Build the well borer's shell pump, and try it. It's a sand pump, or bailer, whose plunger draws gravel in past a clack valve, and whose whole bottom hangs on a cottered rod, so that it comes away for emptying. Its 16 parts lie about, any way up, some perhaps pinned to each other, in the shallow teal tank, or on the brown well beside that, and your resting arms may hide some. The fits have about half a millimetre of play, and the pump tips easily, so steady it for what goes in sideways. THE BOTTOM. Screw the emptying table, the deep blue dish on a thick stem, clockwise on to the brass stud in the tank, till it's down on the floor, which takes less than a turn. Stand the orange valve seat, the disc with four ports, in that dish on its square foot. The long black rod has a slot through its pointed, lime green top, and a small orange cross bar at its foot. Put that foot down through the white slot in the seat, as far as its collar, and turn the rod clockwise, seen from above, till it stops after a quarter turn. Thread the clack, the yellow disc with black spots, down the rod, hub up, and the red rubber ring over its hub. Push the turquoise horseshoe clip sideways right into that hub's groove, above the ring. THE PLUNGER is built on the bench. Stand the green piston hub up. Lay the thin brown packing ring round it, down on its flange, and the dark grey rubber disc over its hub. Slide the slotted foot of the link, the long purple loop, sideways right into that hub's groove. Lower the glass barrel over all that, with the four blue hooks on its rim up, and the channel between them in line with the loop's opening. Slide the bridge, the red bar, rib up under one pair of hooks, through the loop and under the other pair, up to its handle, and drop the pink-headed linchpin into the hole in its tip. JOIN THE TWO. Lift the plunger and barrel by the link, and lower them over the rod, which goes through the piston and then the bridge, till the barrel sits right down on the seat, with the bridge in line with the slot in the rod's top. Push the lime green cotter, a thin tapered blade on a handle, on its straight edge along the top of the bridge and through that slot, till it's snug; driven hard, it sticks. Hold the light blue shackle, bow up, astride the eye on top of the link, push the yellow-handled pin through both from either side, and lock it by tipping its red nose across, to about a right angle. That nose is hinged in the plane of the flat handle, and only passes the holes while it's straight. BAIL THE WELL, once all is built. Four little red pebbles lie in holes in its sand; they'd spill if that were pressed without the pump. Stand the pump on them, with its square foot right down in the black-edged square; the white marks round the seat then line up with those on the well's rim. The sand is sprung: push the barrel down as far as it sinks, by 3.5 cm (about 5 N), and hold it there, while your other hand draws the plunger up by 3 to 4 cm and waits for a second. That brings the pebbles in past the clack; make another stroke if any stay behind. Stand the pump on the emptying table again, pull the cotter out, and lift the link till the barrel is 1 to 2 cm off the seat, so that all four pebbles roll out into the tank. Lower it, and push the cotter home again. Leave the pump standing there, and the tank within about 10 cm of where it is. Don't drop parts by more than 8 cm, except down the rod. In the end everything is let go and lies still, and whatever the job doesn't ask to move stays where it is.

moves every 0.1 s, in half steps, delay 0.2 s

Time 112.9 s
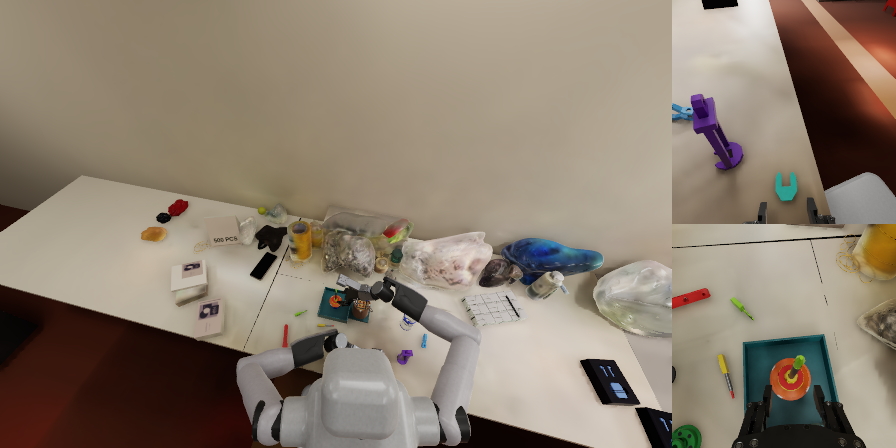C549 R510788382440576525536498593045e612724317 L554810307573564475467500406045e430757298

L538534484498502500500
L532526485
L523518490
L511510494500500500477
L504504497500500500477
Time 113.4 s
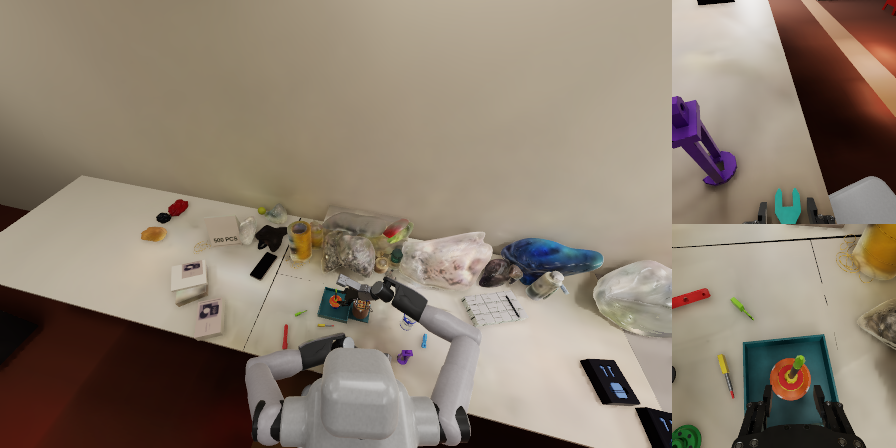C549 R510788382440576525536498593045e612724317 L561817304572564474466500406045e436760298

L500502500500500500486
L500500500500500500494
L500500500500500500493
L500500500500500500493
L500486500500500500504
L500470500
L502444502500500500490
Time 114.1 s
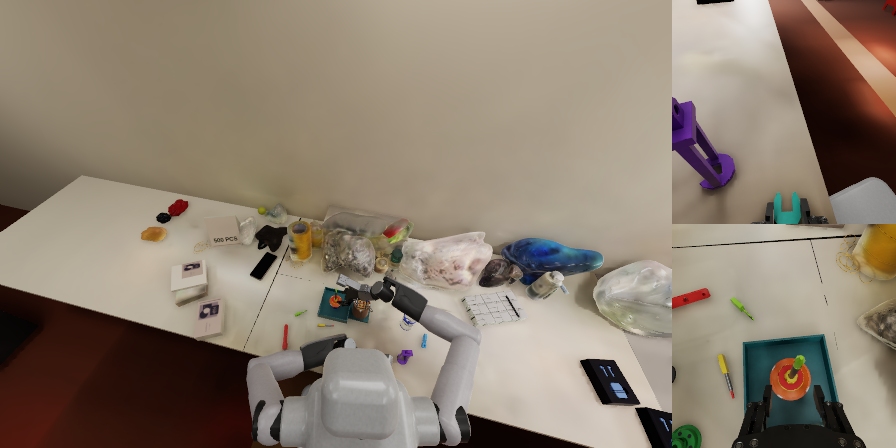C549 R510788382440576525536498593045e612724317 L562817304572564474466499406030e437760298

L500428502
L502450502502502498504
L500482502
L498498502500500500490
hold
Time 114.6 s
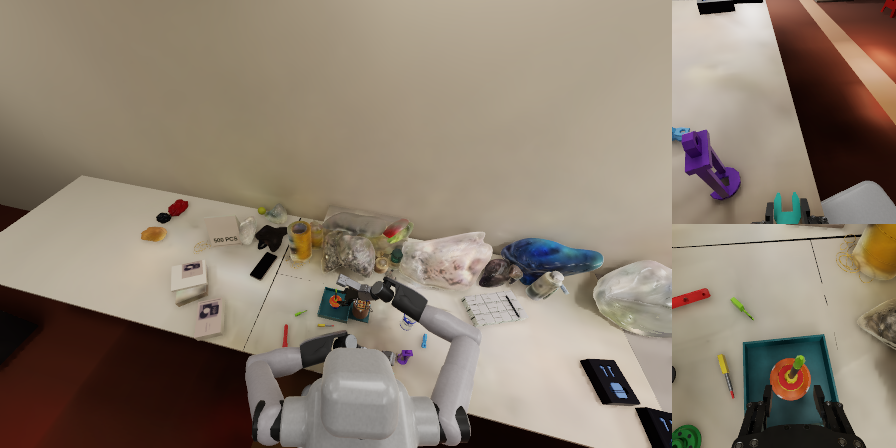C549 R510788382440576525536498593045e612724317 L562806304572564473466499406030e435758300

L498498502500500500504
L480492513502496500500
L463486524502490500490
L449482533502486500490
L441482534504486499504
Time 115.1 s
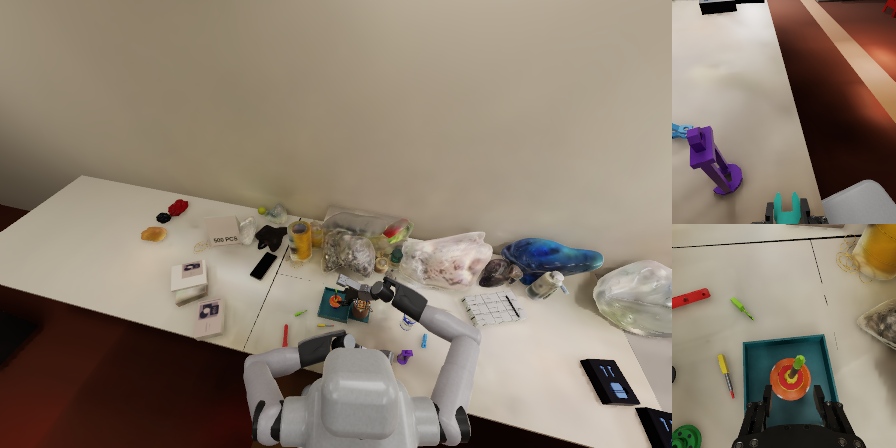C549 R510788382440576525536498593045e612724317 L558805306573564476469500405030e432757299

L437482536504486501500
L439480534502486500490
L439480536504486499490
L439482536504486499504
L439482538502486500500
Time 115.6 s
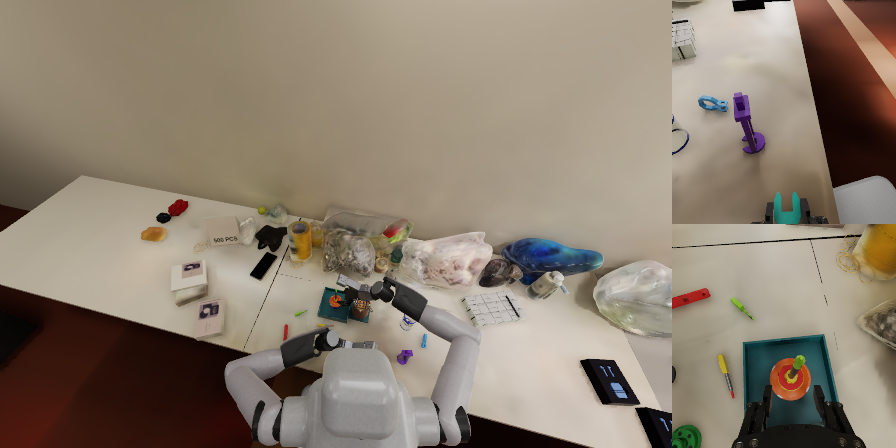C549 R510788382440576525536498593045e612724317 L543800315575565487481503402030e418751293

L440484540502488500490
L440484540502488500490
L440486540502488500504
L440488542502490500500
L440488542502490500490
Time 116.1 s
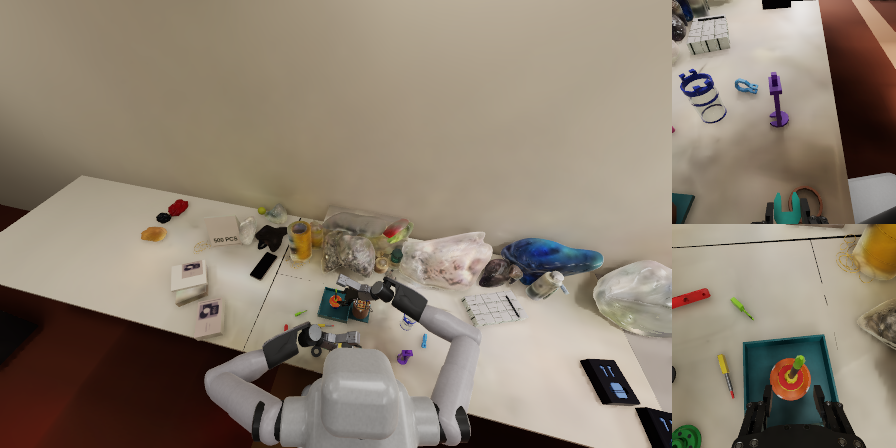C549 R510788382440576525536498593045e612724317 L528796325576565497492505400030e408743287

L439490548500488502490
L439492548500488502504
L441492550502490500500
L446494555500490500490e490490487
L451496561500490500490e497498496
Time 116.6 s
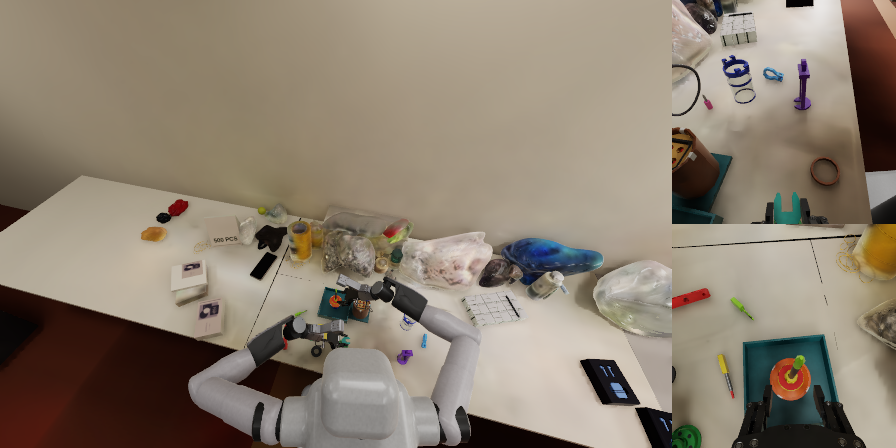C549 R510788382440576525536498593045e612724317 L514793336577564504500505400030e402737283

L455498562500490498504
L462502565500492500500
L467502572500492500490
L473500573500494498490
R500500500506500499500 L475502573498494498504
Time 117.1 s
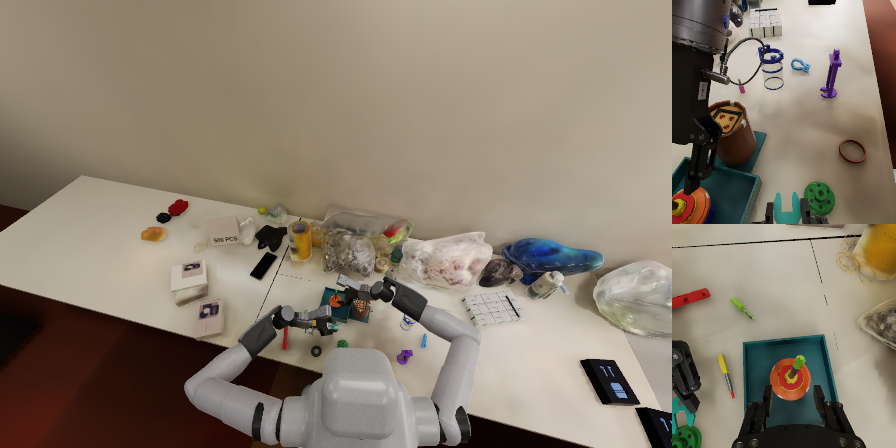C549 R510788382440576525536498593045e613724316 L503793352576564509508504400030e402736284

R500498498510500498500 L480502574498494498500
R499500494512498496500 L482502576500494498490
R501502494517496495500 L482502576500494500490
R501502492522496497500 L482504576500494500504
R502504489521496495500 L483502572500494498500
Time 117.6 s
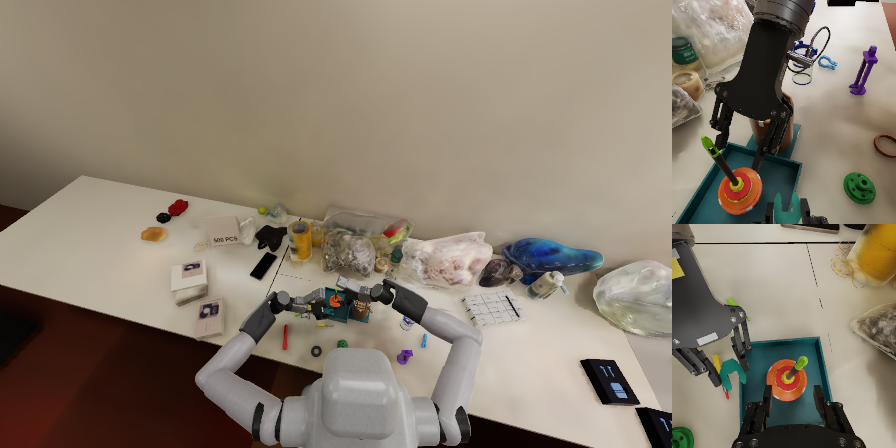C549 R510787383442575532535487593045e614725315 L497795370576564511513502401030e407738291

R500506490512498496500 L489502544500496498490
R500504490520496497500 L498504527
R503502491531494493500 L502506522498498500504
R501506482533494493500 L513510518
R499502484533494493500 L524512510500500500490
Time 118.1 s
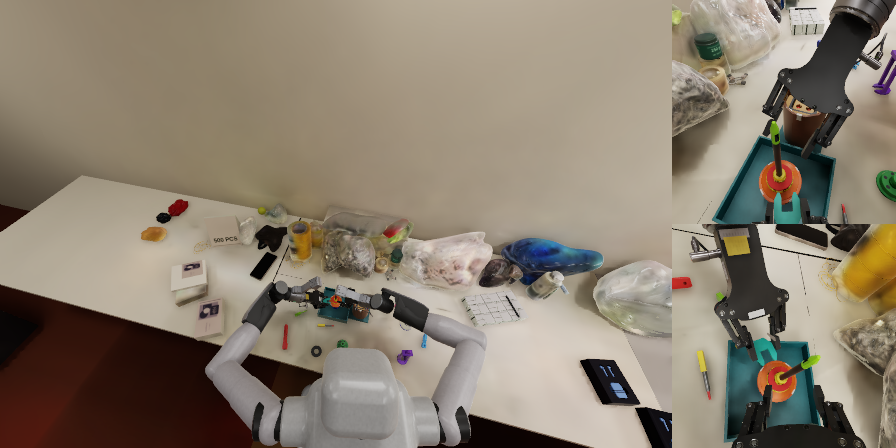C549 R511786382444568546531465589045e617726312 L495796381576563513516501401030e412740298

R500508486517496495500 L521510503
R500506488519496495500 L508504501500500500504
R503500491531496493500
R499506482533494493500 L500500500500500500490
R499506484533494493500e505522483
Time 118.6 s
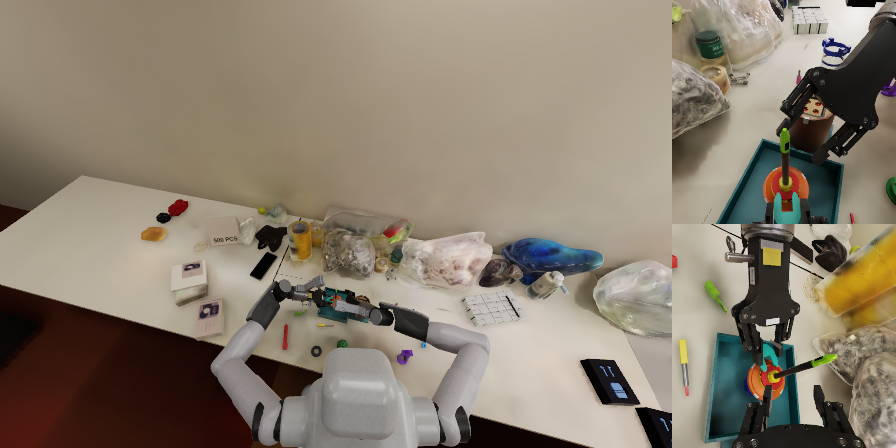C549 R511785381445557562525441577045e619728309 L498797382576563513516501401030e414741300

R499506484533494493500e503524483 L502500500500500500504
R501508482533494493500
R501508482533494493500 L500500500500500500490
R501508484533494493500
R500508486533494491500 L502500500500500500504
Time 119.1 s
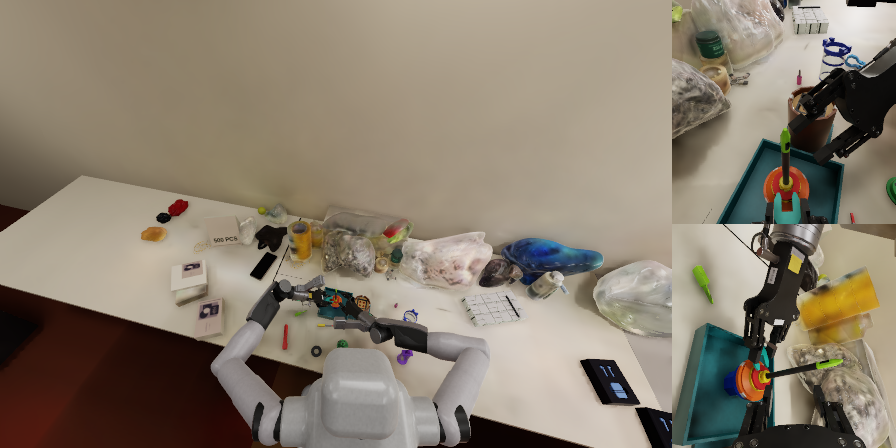C549 R511783378445536575517417553045e620732307 L498797382576563513516501401030e414741300

R500508486533494491500
R498506486535494492500 L500500500500500500490
R500508486535494492500
R500510486533494491500 L500500500500500500504
R500508488533496491500
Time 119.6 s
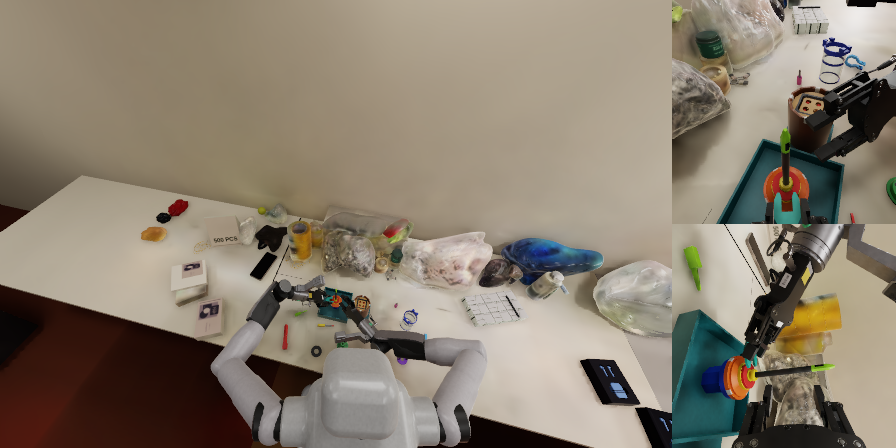C549 R511782376443513581509403522045e619735306 L498797382576563513516501401030e414741300

R499508492519498495500 L500500500500500500490
R499512494
R497504496 L500500500500500500504
R497504496
R497504496 L500500500500500500490
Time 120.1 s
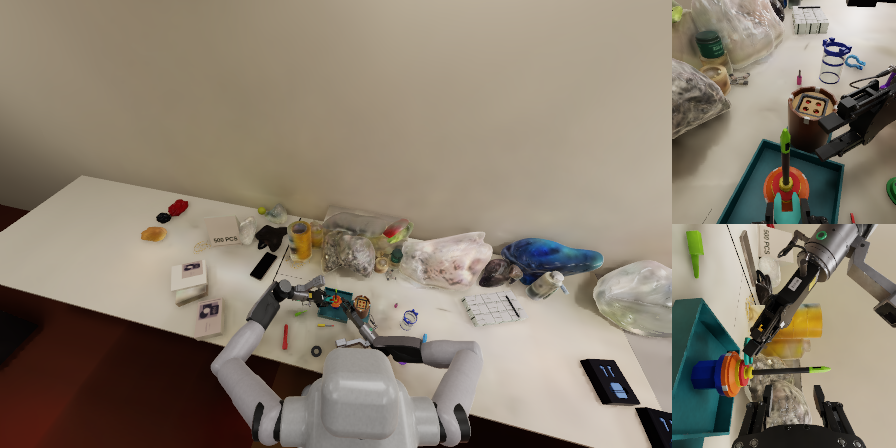C549 R512783375442503581505400508045e617738306 L498797382576563513516501401030e414741300

R497504496
L500500500500500500504
hold
L500500500500500500490
hold
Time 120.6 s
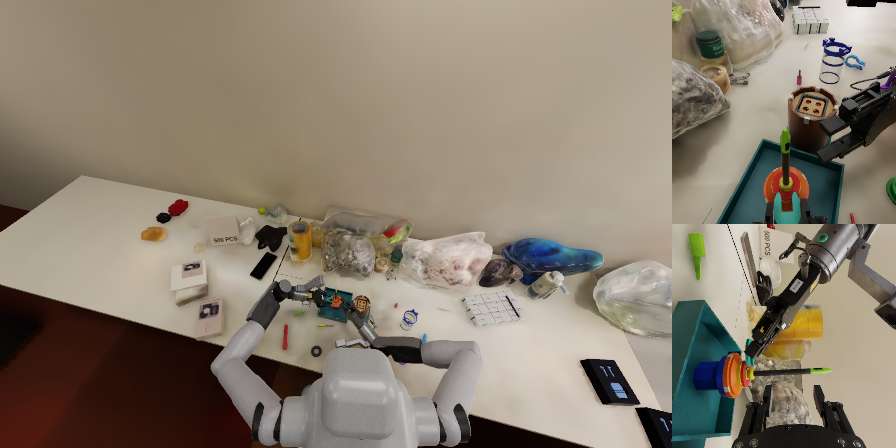C549 R511783375441503581505400508045e617738306 L498797382576563513516501401030e415741300

L504502501501502496504
L508504501501502492500
L506506501499500494490
L506506501499498496490
L507502503502498498504
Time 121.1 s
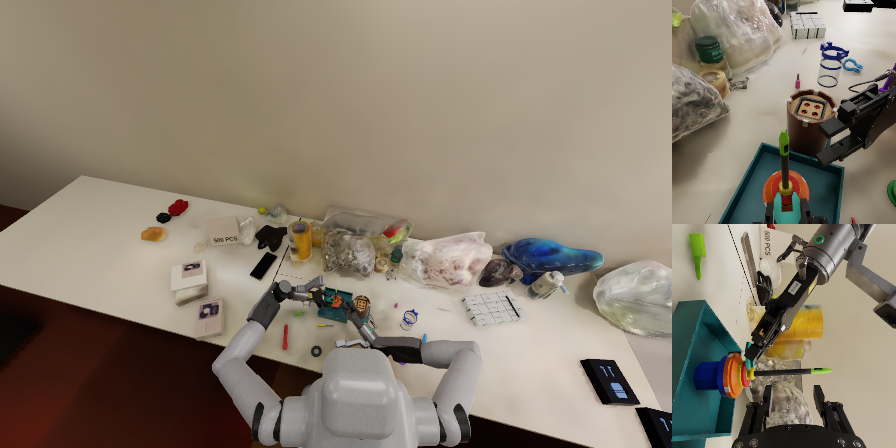C549 R511783375441503581505400508045e617738306 L499798382579561513515501401030e415742300

L507502503
L508500501500500500490
L510500500
L506502501
L502502502500500500504
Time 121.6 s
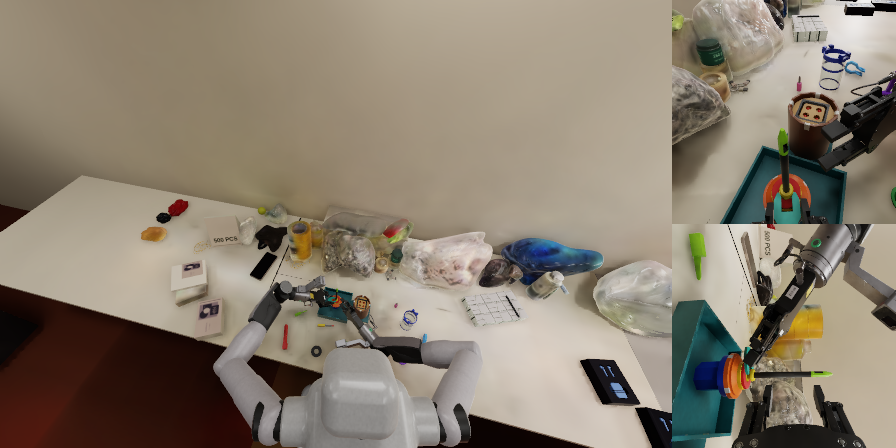C549 R511783375441503581505400508045e617738306 L501798383579560513516501401030e416743300

L500502500500500500490
L498502500500500500493
L498502500500500500494
L498502500500500500493
hold
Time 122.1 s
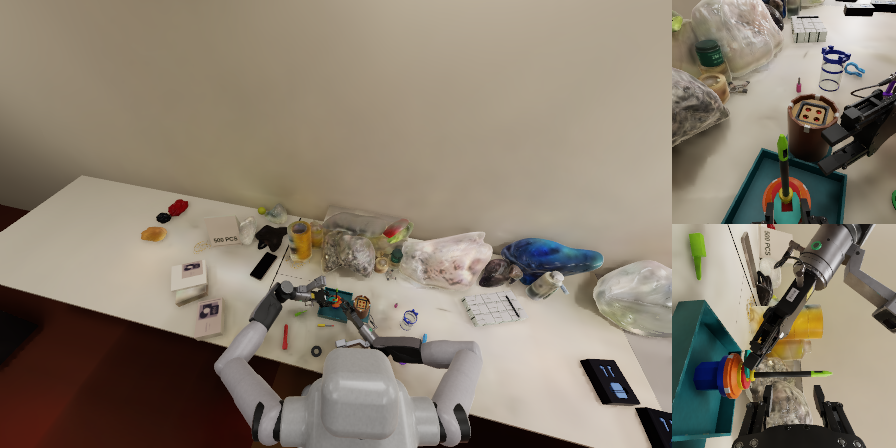C549 R511783375441503581505400508045e617738306 L502798383579559513516502401030e416743301

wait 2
L504500501499500506490
L509498503498500511490
L512496502499500508490
L514498502501500504504
L514498502
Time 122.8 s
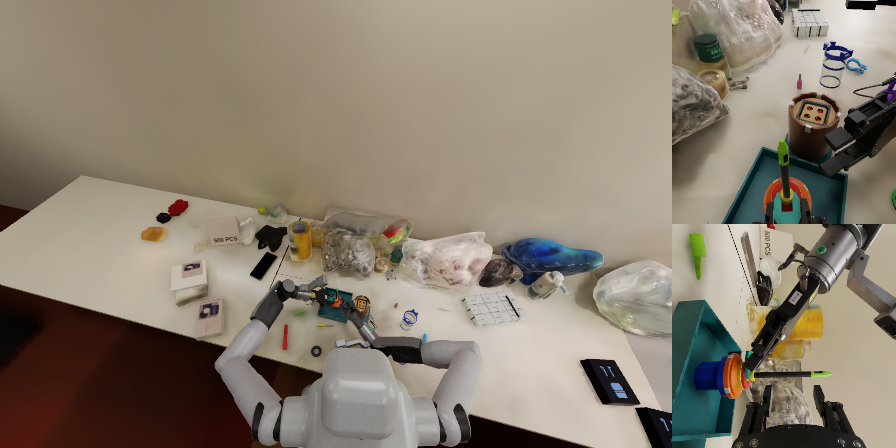C549 R511783375441503581505400508045e617738306 L502798383576563513516501401030e417742302

L512498500500500500490
L508498501500500500514
L504498499500500500510
L502498500500502500507
L502496500
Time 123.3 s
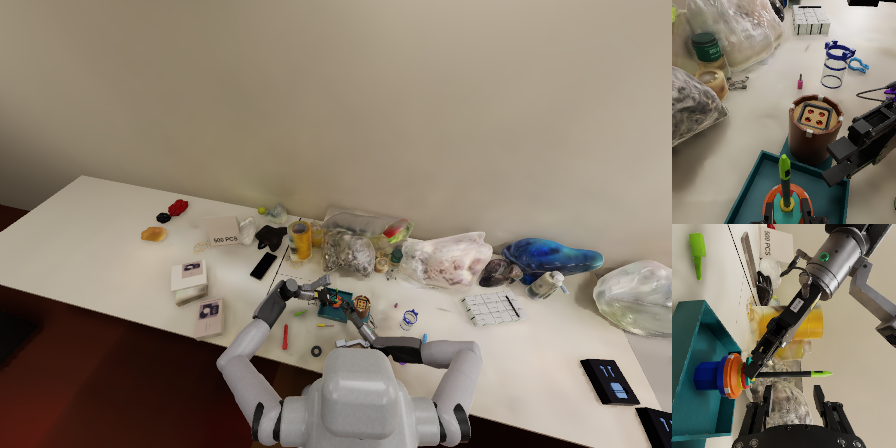C549 R511783375441503581505400508045e617738306 L504798383576564513516501401040e418742302

L502496502
hold
L489488498
L477478496
L459464495
L448456494
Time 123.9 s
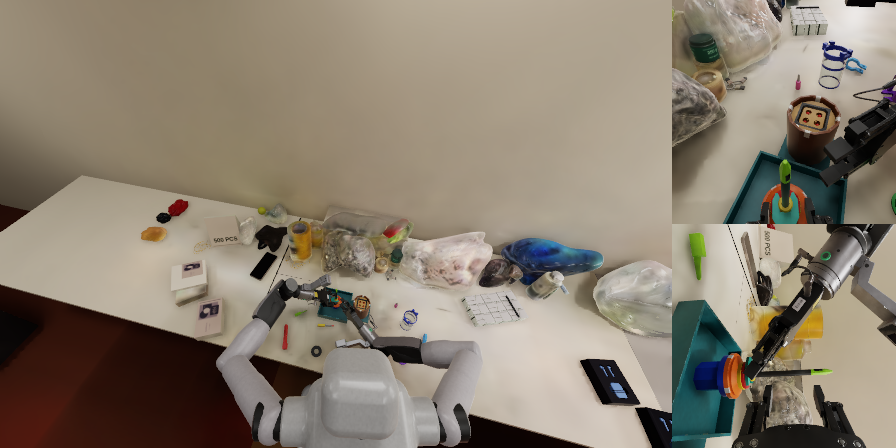C549 R511783375441503581505400508045e617738306 L503796383576564512515501401040e416741302

L463470498
L486490502
hold
hold
R508486511 L508500476500500500530
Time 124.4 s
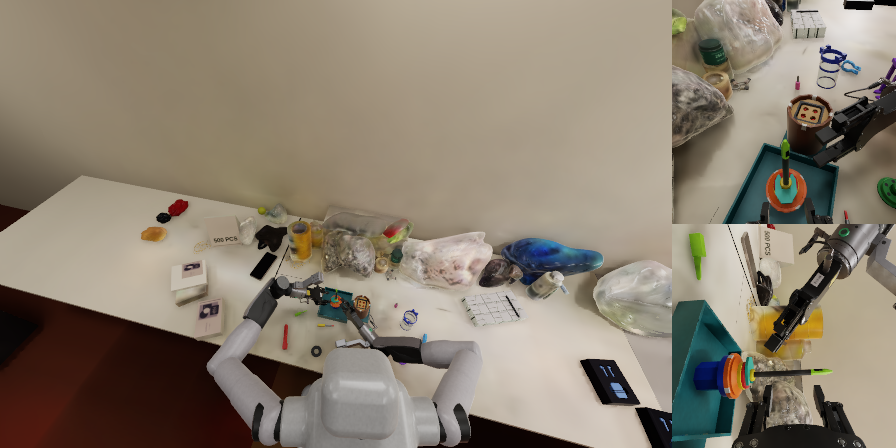C549 R511783375441503581505400508045e617737306 L496791382576564513515501401040e412738299

R514470522 L517500455500502498530
R522458533 L522502436500506498519
R524452539 L523504431
R527452540 L525504427498504498500
R519464529 L516504449
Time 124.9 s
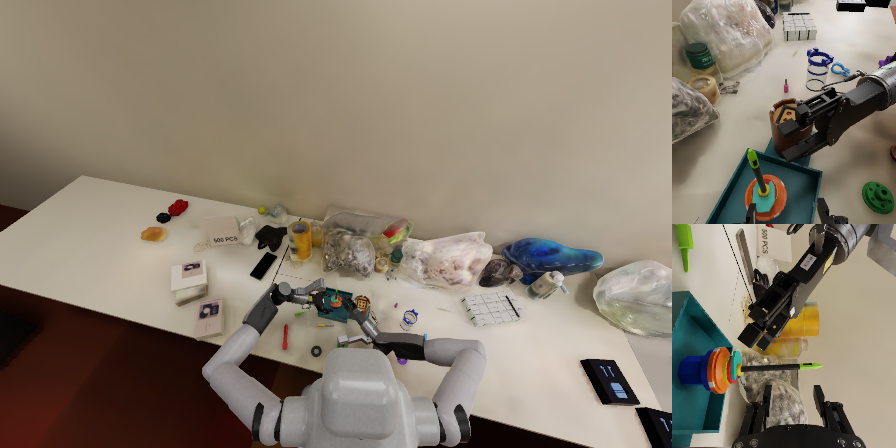C549 R514777379441504581505400508045e619733306 L500791372577563512514502401069e409738294

R521468531 L517506453498504500500
R526470538 L523506444
R532462548 L529508428498504500500
R524474535 L520508448
R513484516 L523510452498504500500
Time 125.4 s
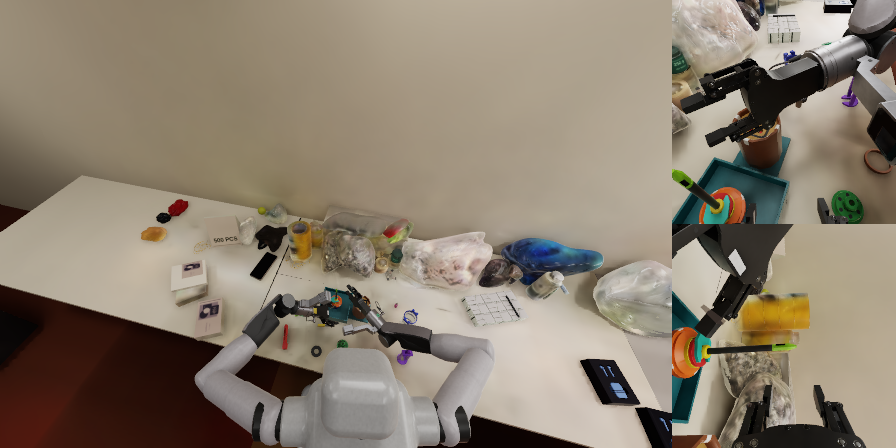C549 R520770387441504581505400508045e623728306 L506792357577563509511501401069e405739288

R505494505 L527512443
R503496504 L533516430498504500500
R500496502 L520512450
R500496502 L521514452500504500500e501514482
L526520445e502518477
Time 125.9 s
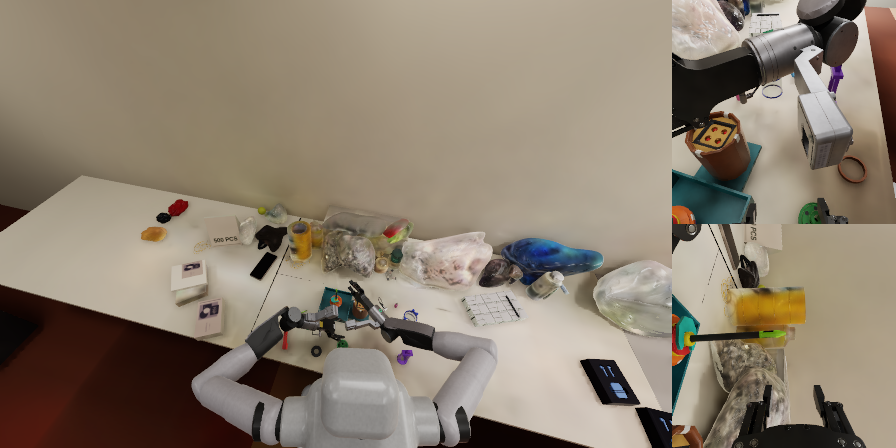C549 R521768389441503581505400508045e624727305 L513794344578563506508500400069e404740283

L536522433
L525516453498502498500
L523522454496504501500
L526530449
L531532438
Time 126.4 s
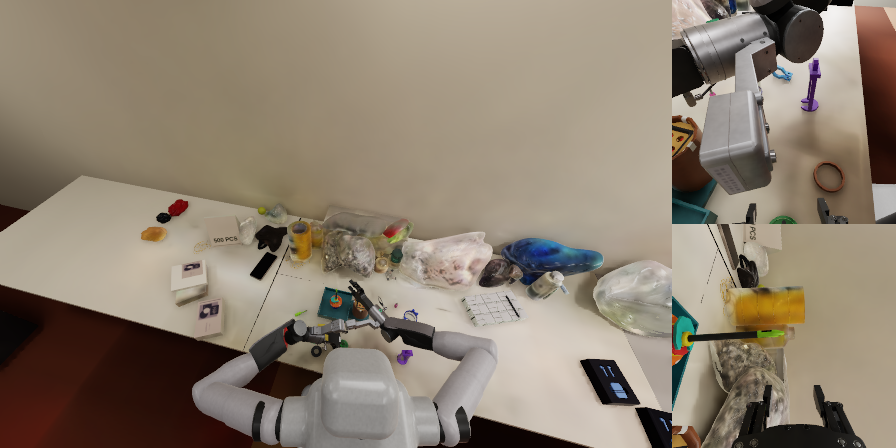C549 R521768389441503581505400508045e624726305 L519799333577563506507500400069e404743279

L523524452
L518520463498502500500
L515520467
L515520467
L514516473500502500500
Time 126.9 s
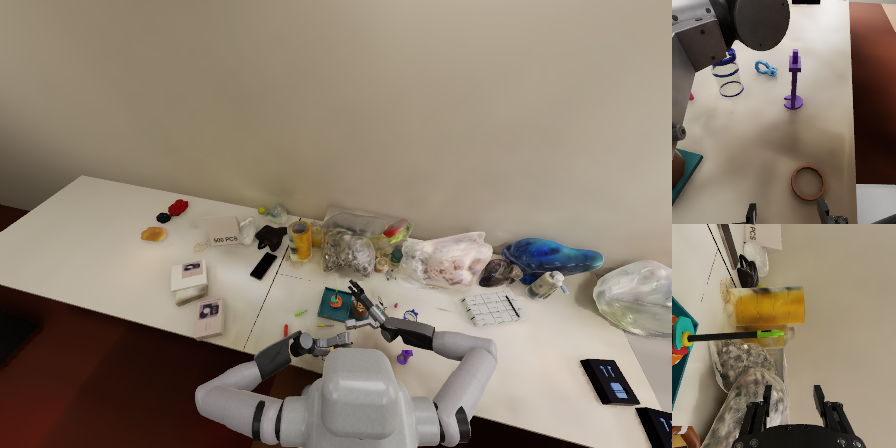C549 R521768389441503581505400508045e624726305 L524805323577564505506500400069e406745277

L511512478
L509508482
L508508485
L508508487
L508508487
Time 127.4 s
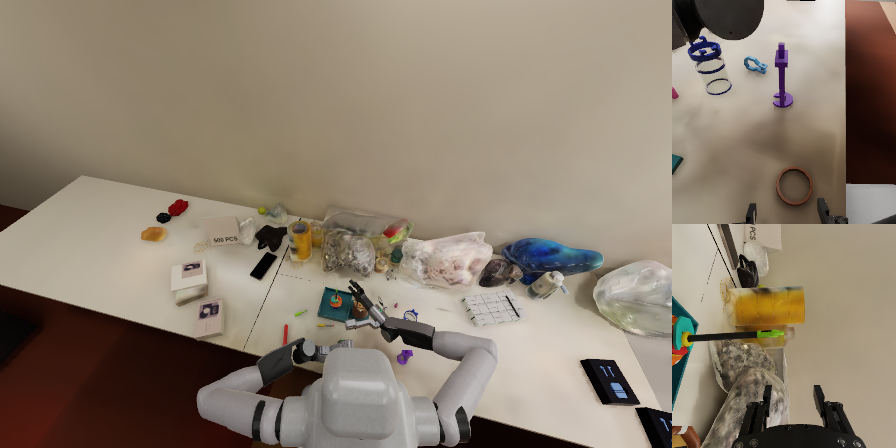C549 R521768389441503581505400508045e624726305 L526808318577564504505500400069e407747275

L508508485
L504506489
L503502493
hold
hold
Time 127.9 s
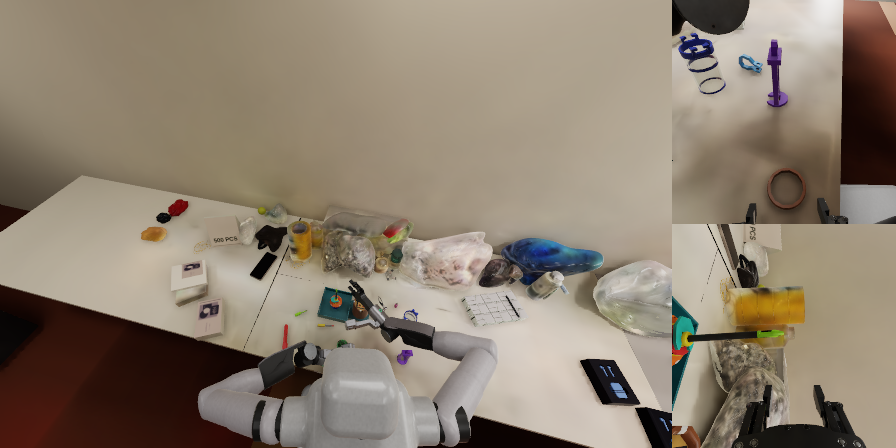C549 R521768389441503581505400508045e624726305 L527810316577564504505500400069e408749275

hold
L512508500500502500500
L522518500
L531530503
L537536502
L531528501
L521520503
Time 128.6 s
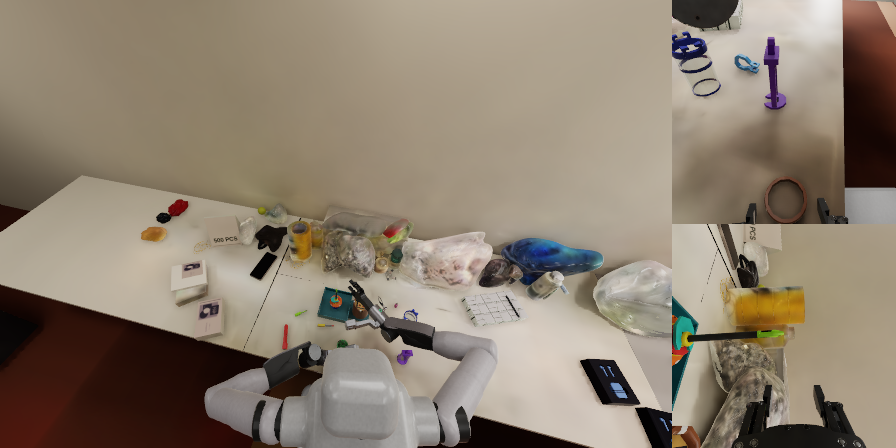C549 R521768389441503581505400508045e624726305 L534815316577564503504500400069e411752276

L509512505500500502480
L503504504500500502480
L498502502500500502487
L498502502500500500495
L498502502500500500495
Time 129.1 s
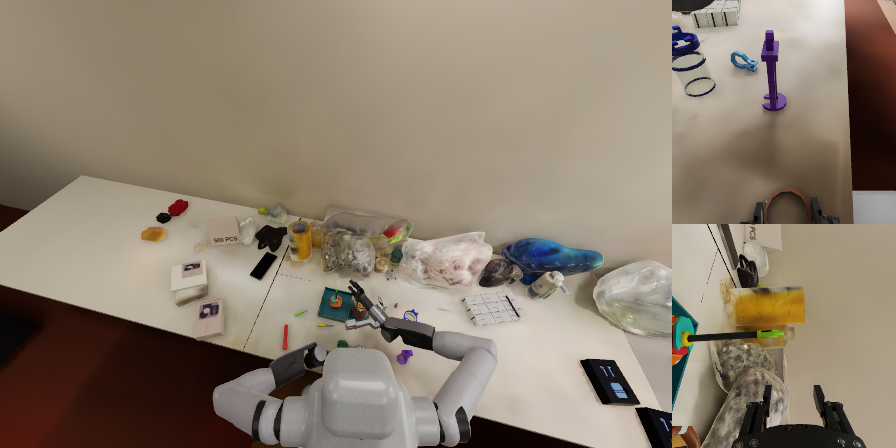C549 R521768389441503581505400508045e624726305 L537817316577564503504500400054e415755278

L498502500498498502495
L498486500498498502505
L498470500
L500444502
L501430504
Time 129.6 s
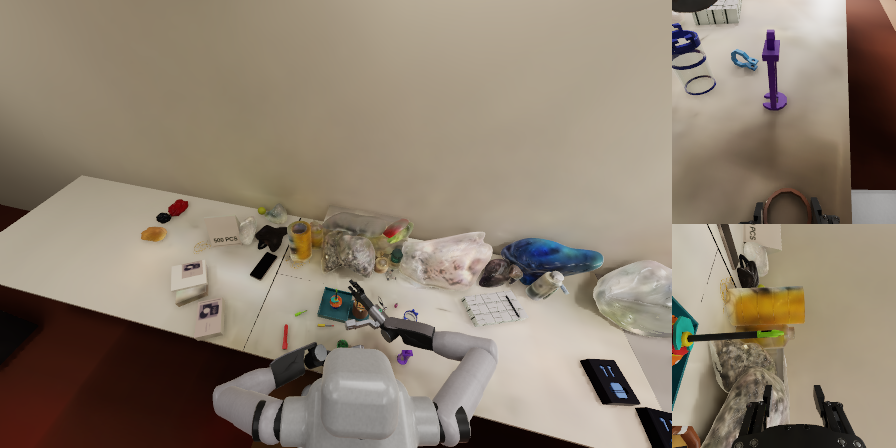C549 R521768389441503581505400508045e624726305 L536815315576565503505499400054e415755278

L501452504
L501482504
hold
hold
hold
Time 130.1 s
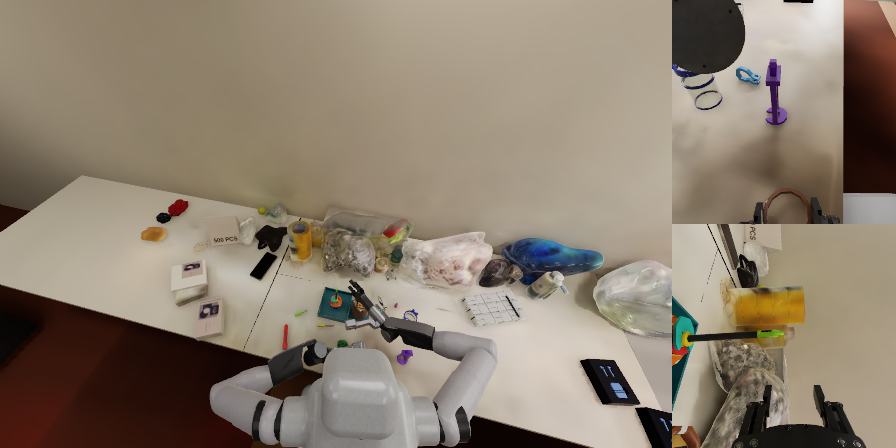C549 R521768389441503581505400508045e625726305 L536806316576565503505500400054e412752279

R507496495492500503500 L484488511500504498500
R515494490485502506500 L467478522499506496500
R520486487481504509500 L451474538502504498500
R521484482479504509500 L444474543502506500500
R521482482479504509500 L445474545502506500500
R527480479475504510500 L446494553502504500500
R531478477472504513500 L448514557502504502500
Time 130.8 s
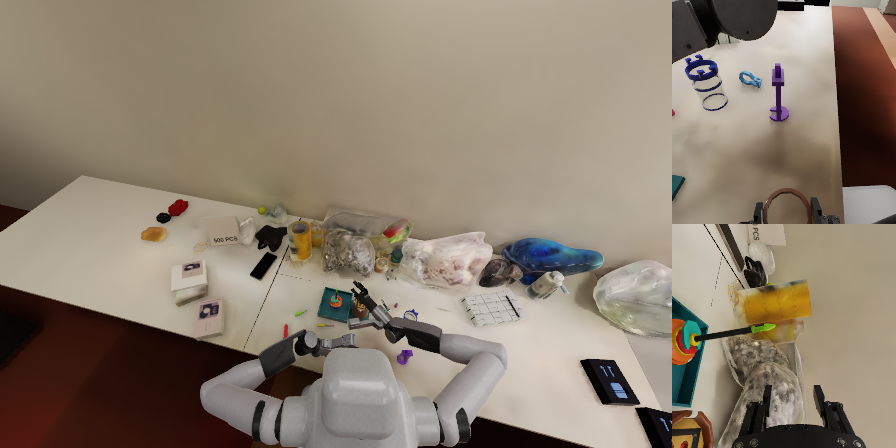C549 R526766386443514581513404526045e629722300 L526799322578562497498498400054e407746280

R522482486483504509500 L466516540
R518486487485504508500 L470522537
R521490478475504510500 L464534540
R519486483481504509500 L468532540
R519490481482504511500 L487528520500500502500
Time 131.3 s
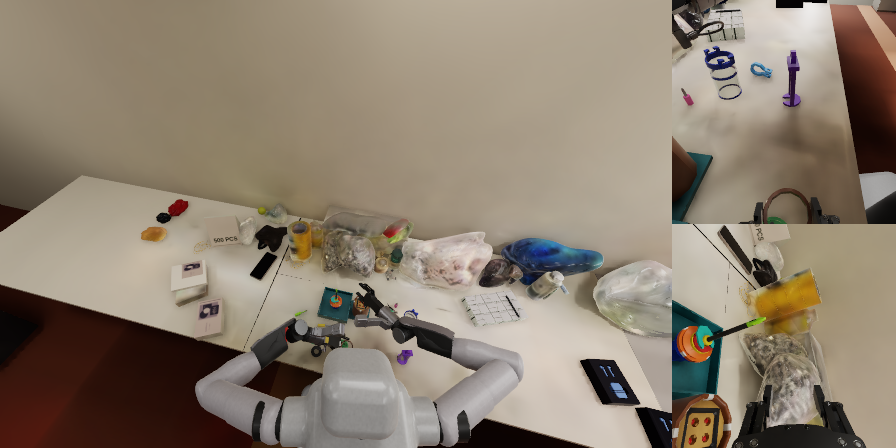C549 R532764380444527579523414546045e635718292 L516804333578563496495499400054e406743282

R520502471472506515500 L497530507
R519508465470506517500 L500522500
R514514459470506517500 L500510498
R511528456470508517500
R507534452471508519500
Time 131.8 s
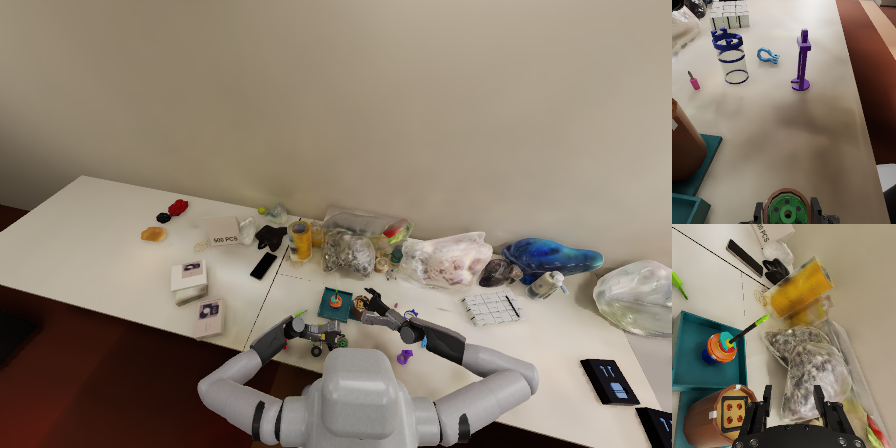C549 R536765373444538573536431563045e639714285 L514809336577563496495500400054e407744283

R502546449471508519500
R502554447471508519500
R500540464482504511500
R499542468484504511500
R496552460481506517500
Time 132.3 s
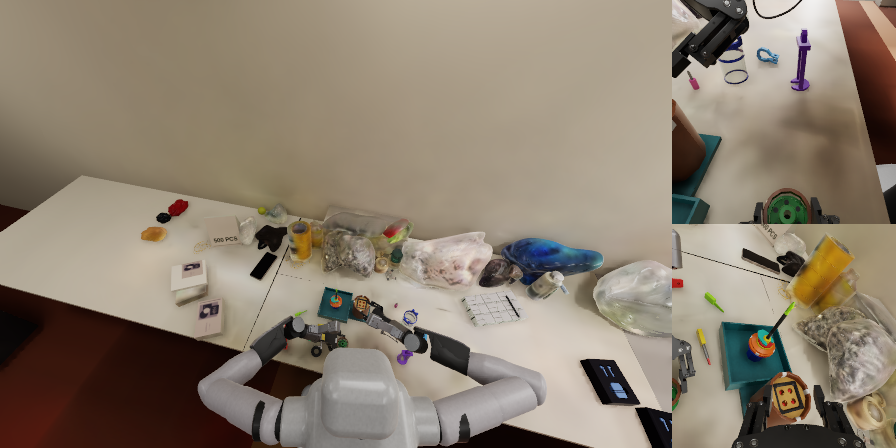C549 R537774362442546567549454574045e640714280 L514809335577563496495500400054e407744283

R498554462482506513500
R496558464482506511500
R492562463482506515500
R491570459482506513500e494532499
R491572457482506513500e492536499
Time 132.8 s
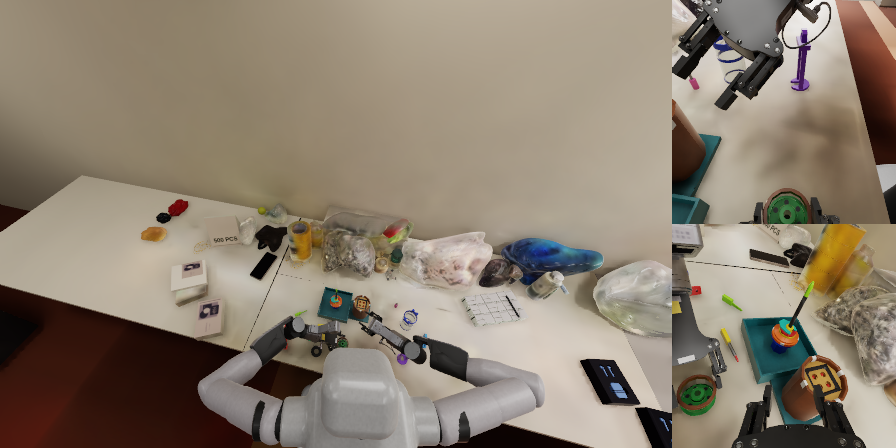C549 R535785354438546564558472576045e640717280 L514809335577563496495500400054e407744283

R489570459482506515500
R490568463484504513500
R494548475489502508500
R495540479491502506500
R495536479493504505500
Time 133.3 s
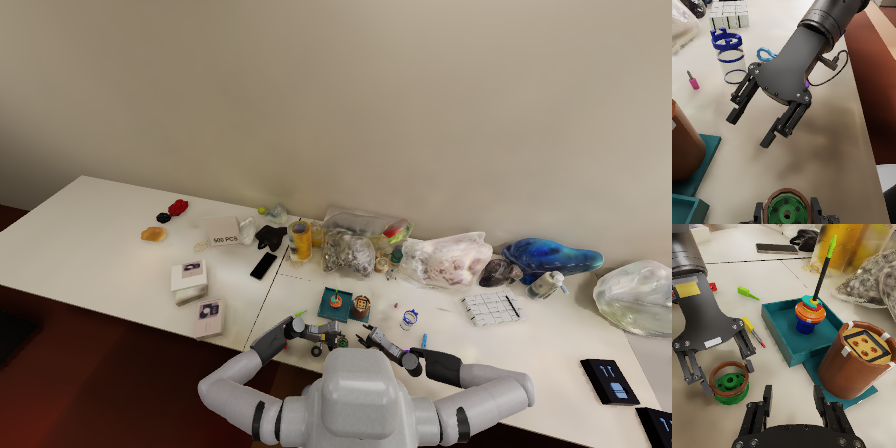C549 R533800346436547560564489576045e638724280 L514809335577563496495500400054e407744283

R495536479493504505500
R495532481493502505500
R497526484495502505500
R498522486
R496520488496500503500
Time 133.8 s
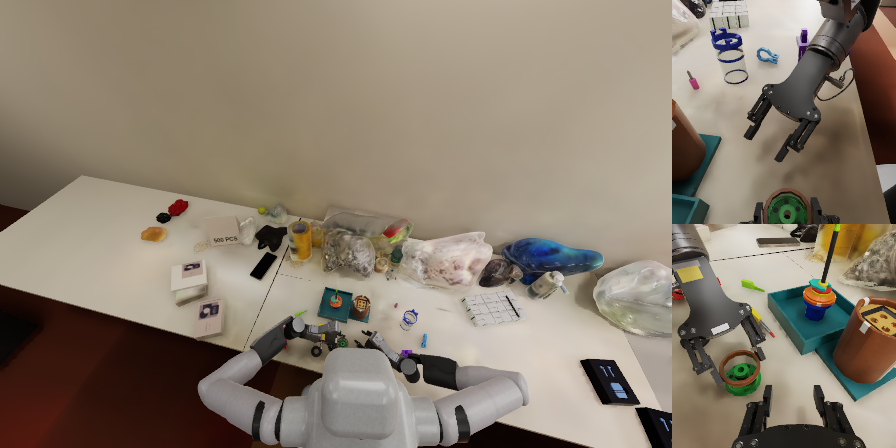C549 R532806342435546560566496575045e637728281 L514809335577563496495500400054e407744283

R496518488494500503500
R498518488
R496518488496500503500
R497512492
R499508494
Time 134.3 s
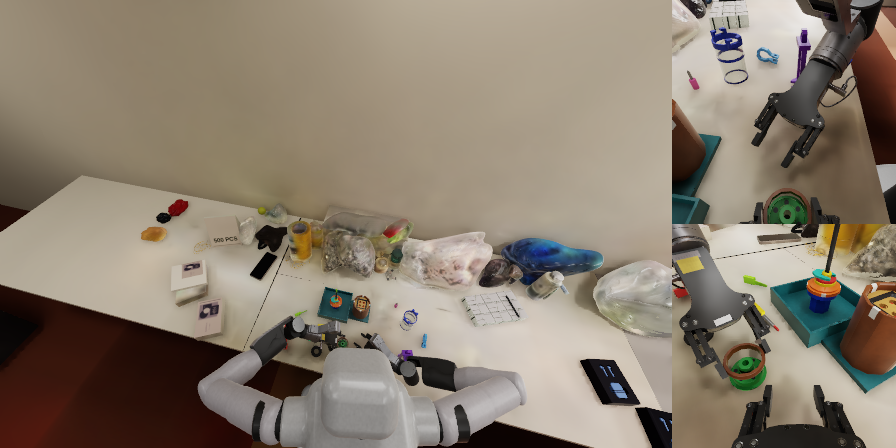C549 R531809341434546559567499575045e636729282 L514809335577563496495500400054e407744283

R499504494
R499504494
R499504496
R499504496
R499504496
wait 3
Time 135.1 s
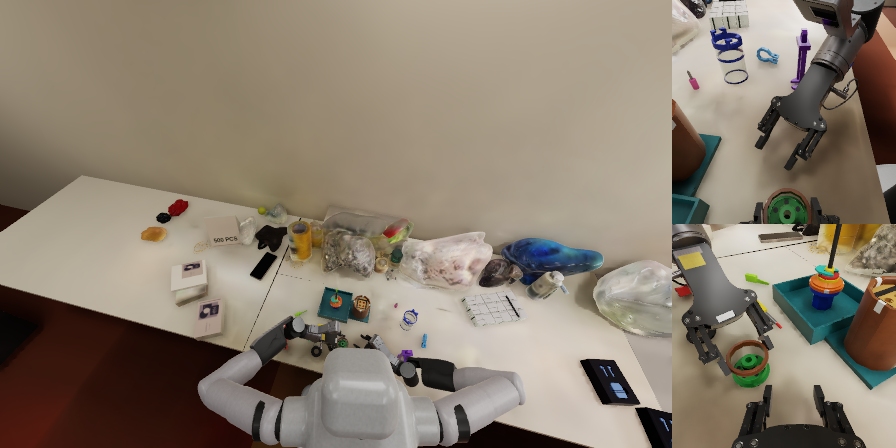C549 R531810340434547559566500575045e636730282 L514809335577563496495500400054e407745283

hold
L500506500
L500512500
L500514498
L500514498500500502500
L500512500
L502510500
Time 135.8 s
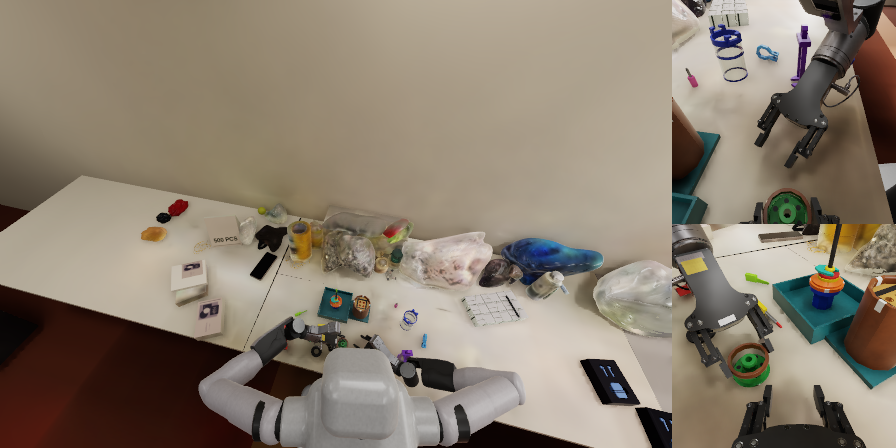C549 R531810340434547559566500575045e636730282 L514812335577564496495500400054e408745283

L500510500
L500510500
L500510500
L500512498
L500508498
